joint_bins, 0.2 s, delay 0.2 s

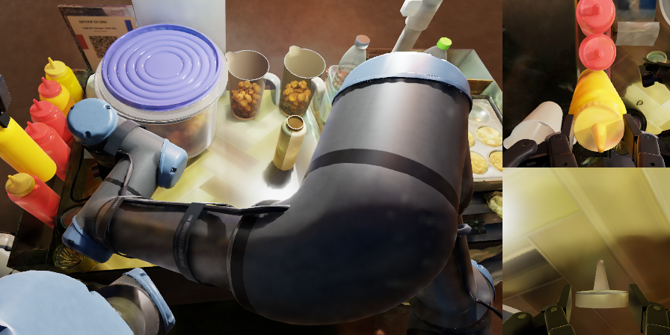R joints -22 -128 -91 -44 82 224, 426 285 24, 19 8 -98, -39 92 0, 53. L joints -50 -75 -109 -86 90 33, 374 442 301, 0 1 -100, 10 -99 -1, 46. Camera 56 24 743, 50 -4 -87, 2 -100 6

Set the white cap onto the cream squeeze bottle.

128 128 128 128 128 128 15 128 125 115 144 128 128 16
